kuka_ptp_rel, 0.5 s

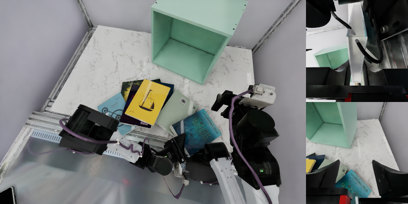R joints 18 13 36 -36 22 7, 195 -301 251, 98 -6 -21, -7 -100 -3, 81. L joints -101 123 56 43 -47 76, 57 -178 70, 60 -75 -28, -13 26 -96, 25. Camera -93 -68 717, 41 9 -91, 21 -98 0

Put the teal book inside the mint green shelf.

R: GRIP(80.5)
L: PTP_REL {A1 0.03, A2 -0.52, A3 0.26, A4 -1.29, A5 0.24, A6 -0.53}
L: GRIP(0.0)
